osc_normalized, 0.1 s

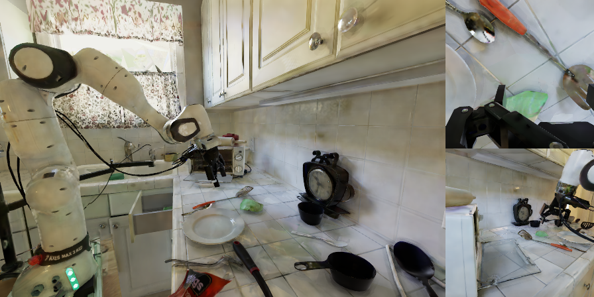R 544 -93 104, 29 -10 -95, 78 60 17, 88. Camera 130 -728 368, 55 82 -15, 83 -56 -2

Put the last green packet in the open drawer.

[0.038, -0.062, 0.004, 0.009, 0.004, -0.030, -1.00]
